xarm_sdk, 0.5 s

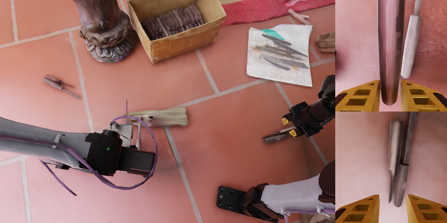R 282 -401 79, -3 -4 -100, -81 -58 5, 24. L 42 120 82, 14 3 -99, 29 -96 2, 17. Camera -5 -6 709, 35 5 -94, 24 -97 3
right.set_servo_cartesian([281.6, -401.4, 79.2, 177.2, -1.1, -54.5])
right.set_gripper_position(218)
left.set_servo_cartesian([41.8, 119.8, 82.0, 179.0, -8.3, 17.0])
left.set_gripper_position(152)

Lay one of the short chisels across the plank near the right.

right.set_servo_cartesian([312.9, -450.4, 68.5, 179.4, 2.0, -60.2])
right.set_gripper_position(208)
left.set_servo_cartesian([8.4, 123.0, 71.4, 180.3, -12.2, 14.1])
left.set_gripper_position(0)
